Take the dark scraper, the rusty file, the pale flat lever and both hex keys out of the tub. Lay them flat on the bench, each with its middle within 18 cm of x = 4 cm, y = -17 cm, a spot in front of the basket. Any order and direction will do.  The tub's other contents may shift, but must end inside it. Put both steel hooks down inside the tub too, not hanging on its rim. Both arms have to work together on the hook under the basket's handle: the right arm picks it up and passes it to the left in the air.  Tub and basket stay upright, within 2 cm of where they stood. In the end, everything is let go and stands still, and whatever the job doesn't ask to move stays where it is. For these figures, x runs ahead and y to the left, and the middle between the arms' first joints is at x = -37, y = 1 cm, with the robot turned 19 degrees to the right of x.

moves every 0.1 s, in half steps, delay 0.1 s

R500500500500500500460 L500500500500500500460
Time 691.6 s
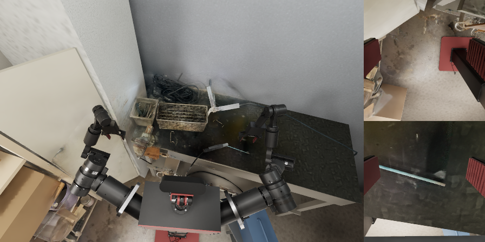C559 R619809397497600498600503491088e641778351 L395807399501600503600499495087e365780362

R498496504502500500460 L496500500500498500460
R498496504502500500460 L498500502500498500460
R498498504500500500468 L498500500500498500460
R498498504500500500487 L498500500500498500478
R498498504 L498500500500498500491
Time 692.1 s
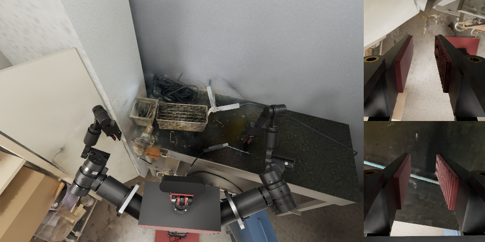C559 R619809397497600498600503490025e641778351 L395807399501600503600499494013e366780362

hold
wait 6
L521496514504508500500e515498511
L576478546514524499500e551492538
L642452577528542500500e596480567
L688422592540554501500e625464580
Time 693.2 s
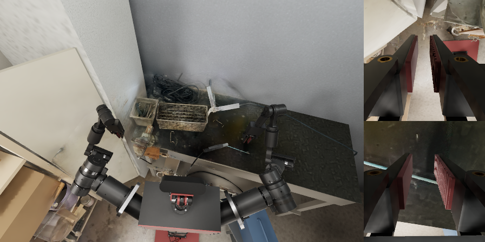C559 R619809397497600498600503490025e641777351 L409802408502599513598500478013e375778368

L701400585544558503500e634450578
L679396562542550503500e619446563
L619424535528530502500e579458538
L549466512512512501500e533480515
L510492501
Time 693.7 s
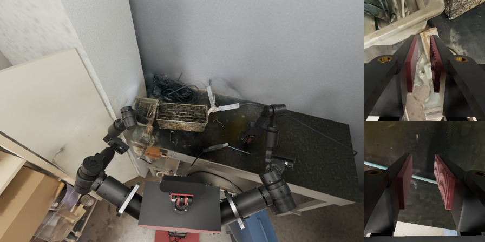C559 R619809397497600498600503490025e641777351 L445783422509592538584513448013e398769381

hold
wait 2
L505496514500500498500e506500500
L512486545501500490500e516504499
L516480579505498484500e530510494
L508486600505496482500e539514491
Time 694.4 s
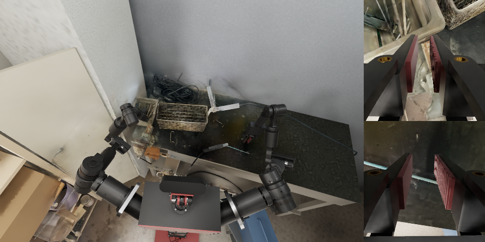C559 R619809397497600498600503490025e641777351 L446781431515590540584510447013e401770381

L496500599503498486500e541514489
L486512583501496490500e535512489
L490512551500496494500e524508494
L495506518e512502497
hold
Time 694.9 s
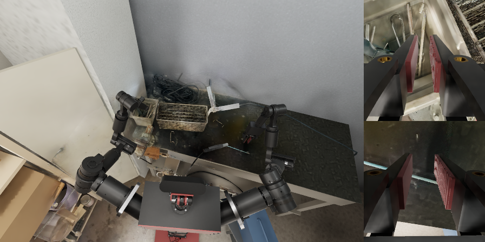C559 R619809397497600498600503490025e641777351 L444782448521588542586504449013e408773378

hold
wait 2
L509526511500504500500e501514488
L519588537500514498500e501544462
L518640549498518498500e499566440
L507626536498510498500e498552448
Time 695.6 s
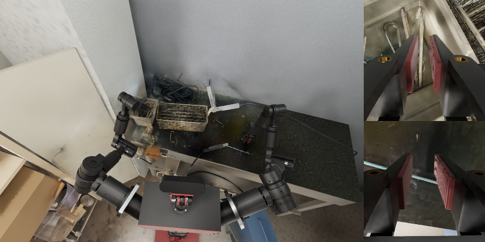C559 R619809397497600498600503490025e641777351 L447796455525588541580504441013e409778374

L501562512e498526474
L498516500
hold
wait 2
L500506502
L500512504
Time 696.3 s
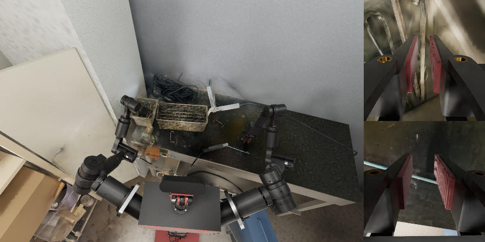C559 R619809397497600498600503490025e641777351 L447805457527588540580503440013e408783369

L502516506
L504520506
L504518506
L504514506e488500503
L504512506e488498503
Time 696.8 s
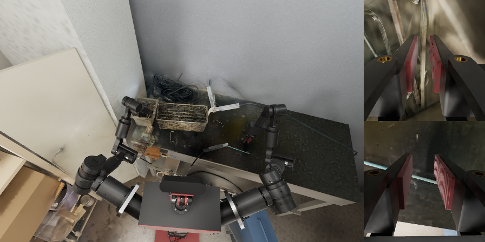C559 R619809397497600498600503490025e641777351 L448809459526588540580503440013e408784368

L502512504
L500510504
L500508502
L500504502498500500492
L500502500498500500492
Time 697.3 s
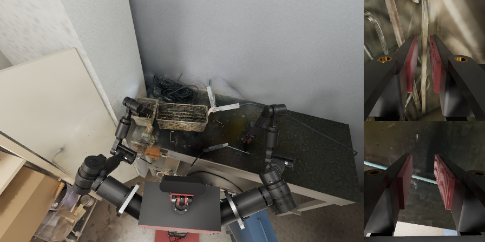C559 R619809397497600498600503490025e641777351 L449811460526588540580503440010e407784368

hold
hold
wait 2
L502488500500500500490
L500476500
L500480500
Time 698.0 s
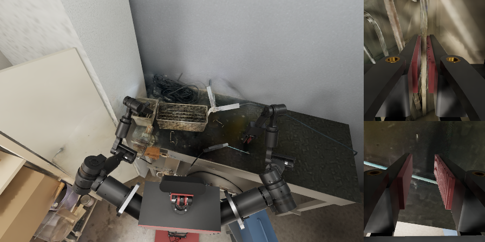C559 R619809397497600498600503490025e641777351 L449809460526588539580503440007e407783369

L500480502
L500476502
L500482502
L500480500e493490511
L500474500e493486515
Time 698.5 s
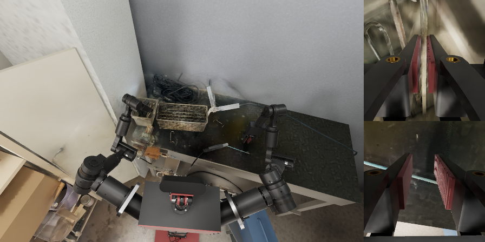C559 R619809397497600498600503490025e641777351 L449804460526588539580503440006e408781371

L500480502
L500480502
L500476500
L500482502
L500494502
